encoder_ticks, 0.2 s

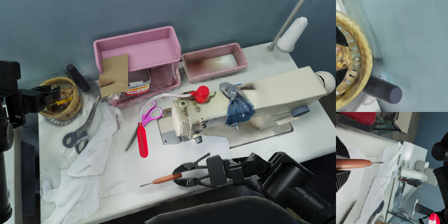R joints 31 -39 10 -131 -2 -8 53, 217 -26 70, 12 96 -26, 97 -5 25, 16. L joints -33 38 -8 -102 22 75 -27, 603 319 95, 65 -29 -70, -40 -92 0, 29. Camera 151 20 726, 39 -10 -91, -25 -97 0
2406,1609,2159,561,2027,1954,2645,16,1673,2480,1955,888,2301,2904,1737,29

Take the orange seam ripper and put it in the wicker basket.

2406,1609,2159,561,2027,1954,2645,0,1787,2543,2059,776,2348,2849,1676,30
